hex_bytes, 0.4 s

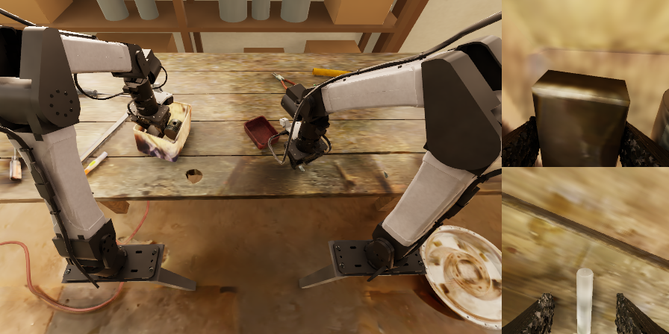R 154 541 360, 0 100 0, 91 0 41, 42. L -303 529 481, -11 99 3, 96 11 -25, 52. Camera 555, 1 84 54, 100 -1 0

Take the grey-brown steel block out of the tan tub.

800800800800800800FFF7F77EC7FC7FF80E7FEDF6
